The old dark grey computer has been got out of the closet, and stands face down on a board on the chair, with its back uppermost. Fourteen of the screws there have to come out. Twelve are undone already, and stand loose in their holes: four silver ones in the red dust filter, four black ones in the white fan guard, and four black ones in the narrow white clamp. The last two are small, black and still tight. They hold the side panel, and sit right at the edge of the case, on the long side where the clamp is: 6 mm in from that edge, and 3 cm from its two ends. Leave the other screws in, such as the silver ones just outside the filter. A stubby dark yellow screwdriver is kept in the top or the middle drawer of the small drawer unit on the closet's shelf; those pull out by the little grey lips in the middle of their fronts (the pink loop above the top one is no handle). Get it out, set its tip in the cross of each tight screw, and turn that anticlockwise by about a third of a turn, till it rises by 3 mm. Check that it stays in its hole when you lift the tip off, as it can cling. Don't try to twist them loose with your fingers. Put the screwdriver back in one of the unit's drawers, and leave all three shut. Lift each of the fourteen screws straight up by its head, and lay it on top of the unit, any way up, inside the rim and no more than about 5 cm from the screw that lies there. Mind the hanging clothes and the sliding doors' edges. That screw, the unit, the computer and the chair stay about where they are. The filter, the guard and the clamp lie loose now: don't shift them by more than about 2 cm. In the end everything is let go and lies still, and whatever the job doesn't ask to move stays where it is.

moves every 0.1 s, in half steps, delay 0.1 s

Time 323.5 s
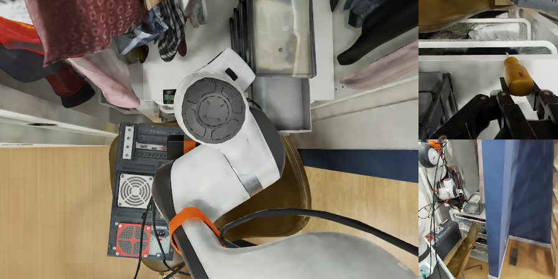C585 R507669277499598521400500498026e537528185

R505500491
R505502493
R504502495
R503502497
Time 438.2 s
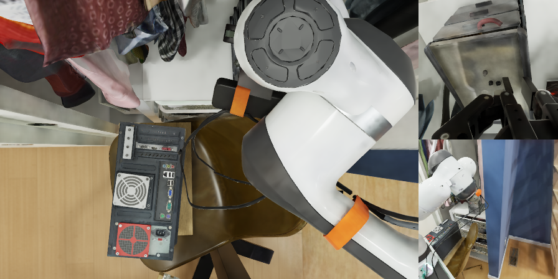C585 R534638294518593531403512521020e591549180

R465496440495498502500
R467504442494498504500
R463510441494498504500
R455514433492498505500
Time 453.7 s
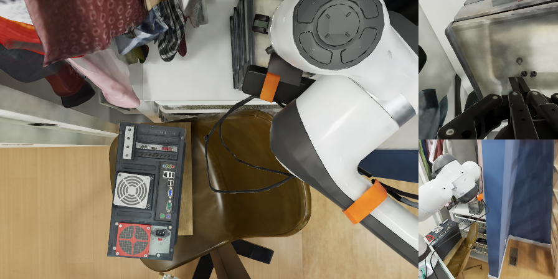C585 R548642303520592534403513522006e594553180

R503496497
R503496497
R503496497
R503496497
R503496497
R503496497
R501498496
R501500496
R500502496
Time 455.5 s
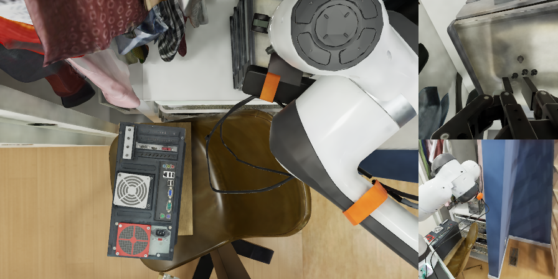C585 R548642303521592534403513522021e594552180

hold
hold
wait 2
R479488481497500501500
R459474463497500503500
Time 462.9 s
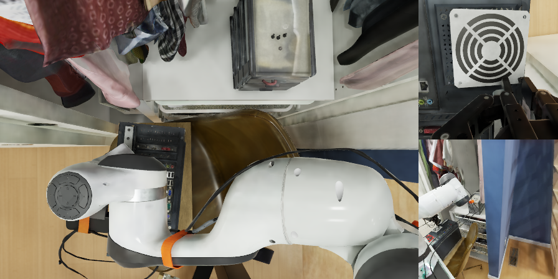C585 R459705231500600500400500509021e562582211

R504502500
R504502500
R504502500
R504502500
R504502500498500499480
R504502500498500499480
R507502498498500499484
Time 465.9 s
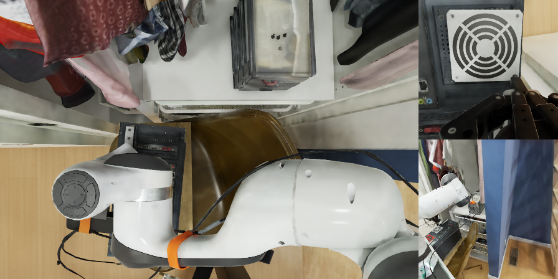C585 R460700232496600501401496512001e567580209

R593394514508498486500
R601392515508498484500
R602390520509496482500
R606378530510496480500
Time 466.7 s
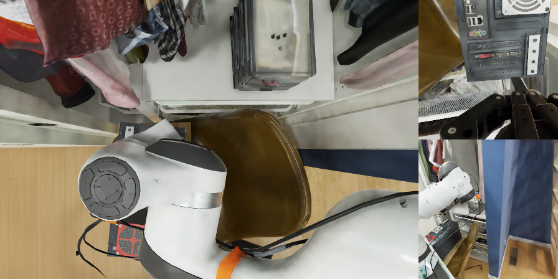C585 R484671249501599512401499516001e583561195

R617386553512498479500
R613390556510498478500
R612396560510500478500
R612398566510500480500
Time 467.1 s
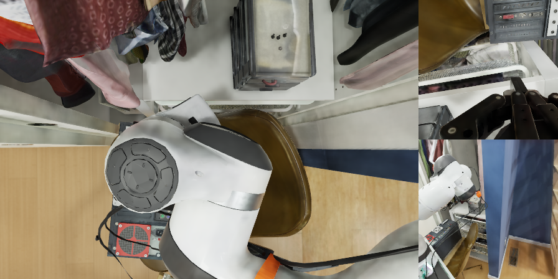C585 R498657260505598519402502517001e589554186

R602408565510500480500
R593418559507500481500
R585426552505500482500
R563444531502500484500
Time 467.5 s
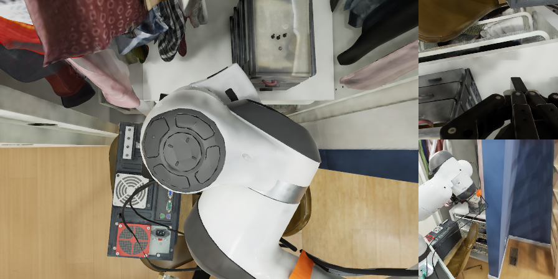C585 R510648272509596525402504519001e591550181

R562446533501500485500
R567448537502500484500
R578442547502500484500
R566450534502500484500
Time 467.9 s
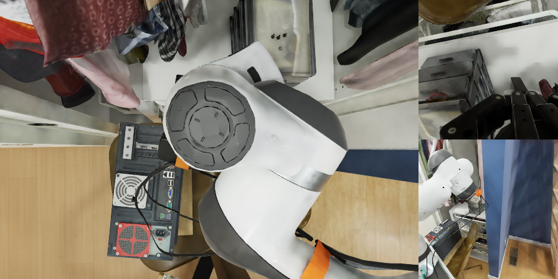C585 R517643279511595528402506520001e592549180

R569456539502500484500
R572460542504500484500
R582462553505500482500
R572468541504500484500
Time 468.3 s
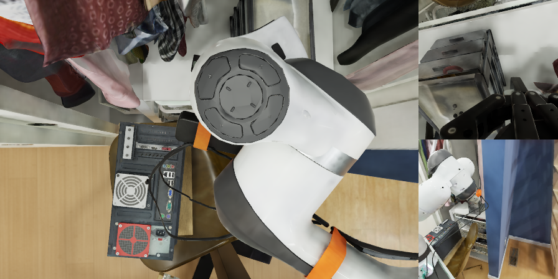C585 R524640286513594530403507522001e592549179

R570478540504500484500
R565486538503498486500
R562490539503498486500
R554492538502498488500
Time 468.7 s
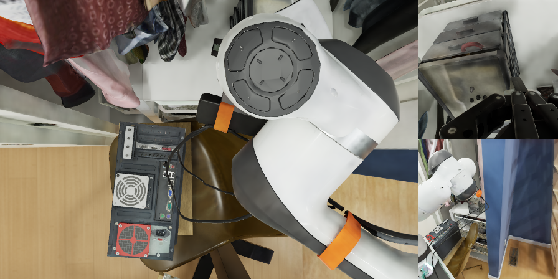C585 R532640292517593532403510523001e593550179

R540490535504498491500
R532492529503496493500
R525494525500496494500
R523496519500496494500
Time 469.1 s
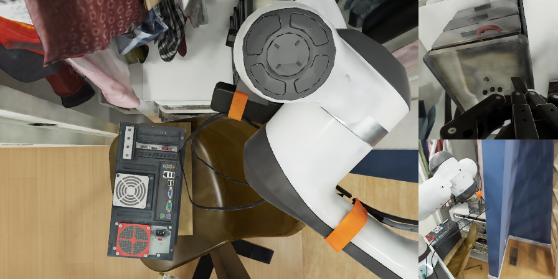C585 R537641296519592533404511524001e592551180

R519496518500496496500
R517496517500494496500
R517496517500494496500
R518496515500496496500
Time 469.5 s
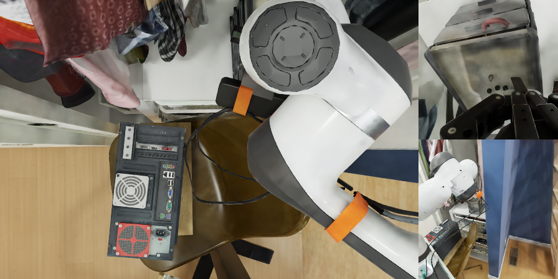C585 R539642298520592533404512524001e592552181

R515494512
R510490508
R506488507500494496500
R507486505500494496500
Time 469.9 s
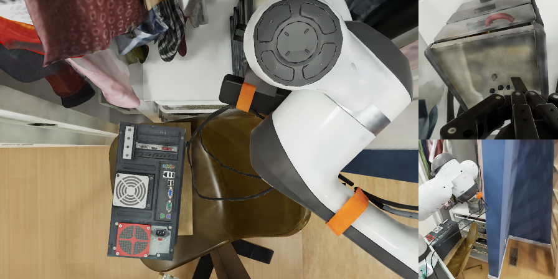C585 R540643299520592533404512524001e592552181

R507486505500496496500
R507486505
R507488503
R506490500
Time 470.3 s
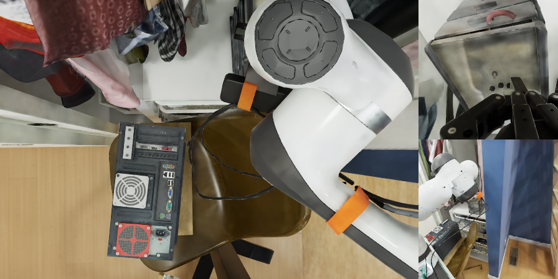C585 R541643300520592533403513523001e592552182

R503492497
R503492497
R501494496
R501494496
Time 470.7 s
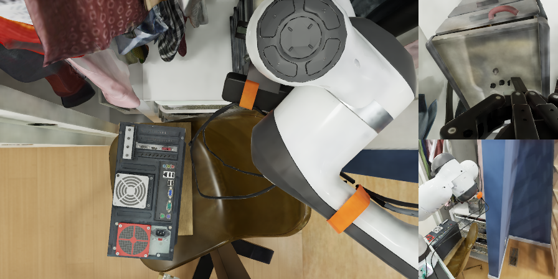C585 R541642300520592534403513522001e592552182

R502494494
R502496494
R502498494
R500502494
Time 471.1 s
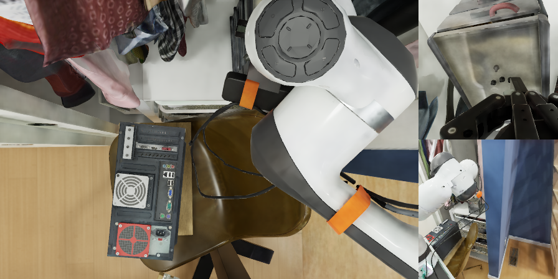C585 R541641300521592534403514522001e592552181

R500504494
R500504494
R500504494
R500502496
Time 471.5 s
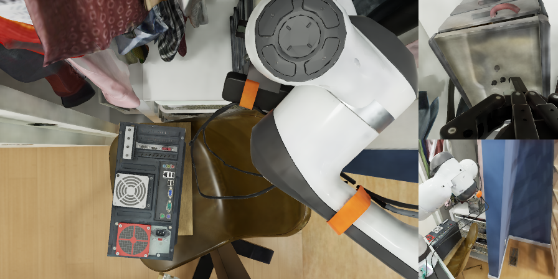C585 R541641300521592533404514522001e592551181

R500502496
hold
hold
R478488479499498502520
R459476461497498503520
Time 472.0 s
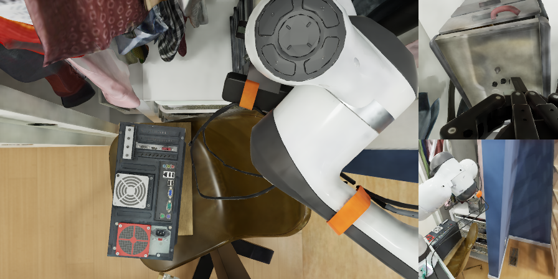C585 R541641299521592533403514522004e592551181

R448468450497498503516
R444472440495500502507
R445482432495500502500
R444492427495500502500
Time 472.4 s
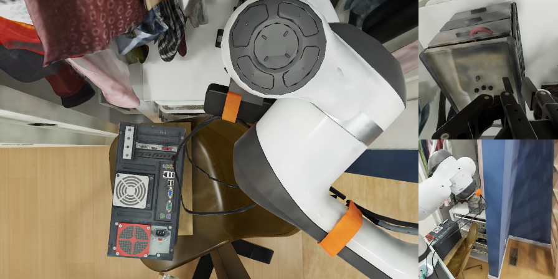C585 R530638292518594530403512520020e591549180

R459496444
R461502444497500503500
R459508444496500505500
R451514438496500505500
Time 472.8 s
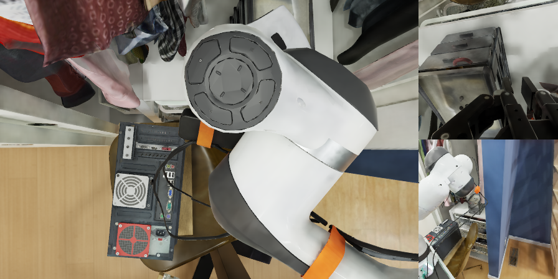C585 R522639282517595526402512518020e590547179

R461510451
R458514452496502505500
R454518452496502505500
R445522449495500507500
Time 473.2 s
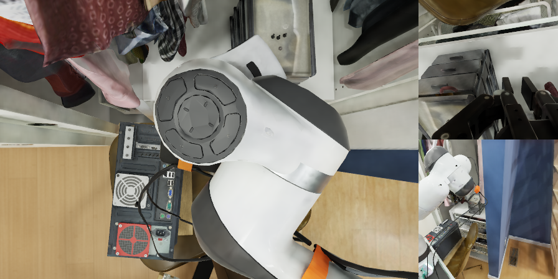C585 R515643273515596523402511517020e589546179

R451516460
R447522460498500506500
R443528459497500507500
R437536457495500509500
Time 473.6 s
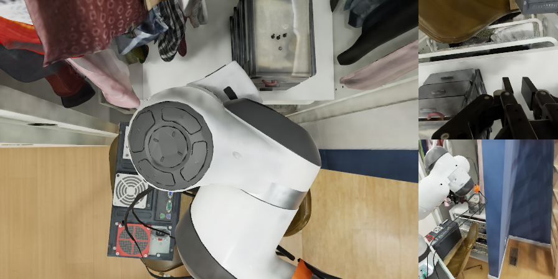C585 R509648265514597520402511516020e588547181

R446530467497500507500
R441536469496498509500
R436540467496498511500
R429548462495498513500
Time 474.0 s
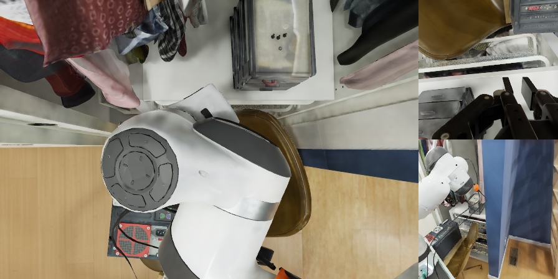C585 R503653257515598516402512515020e586547183

R434540470497498514500
R429544473496498516500
R425546471498498516500
R420554469497498518500
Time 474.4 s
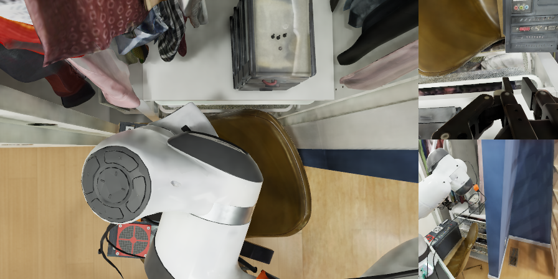C585 R496660250514598512402512514020e583549187

R428546476498498516500
R425550478498496516500
R421554476498496516500
R416560474498496516500
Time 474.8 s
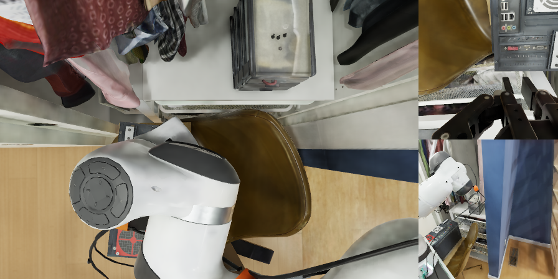C585 R490667244512599508401511513020e581552192

R424550481500496517500
R419554482500496517500
R417558483498498516500
R412566479497498518500
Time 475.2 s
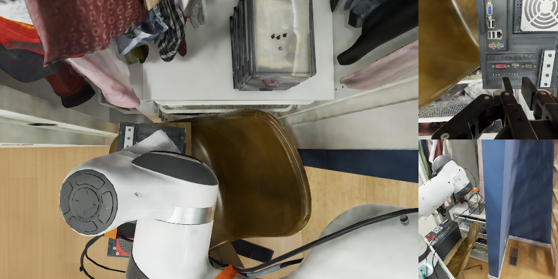C585 R483675238510599505401509512020e577557197

R418556486498498516500
R413560488497498518500
R411564487495498518500
R405572485495496518500
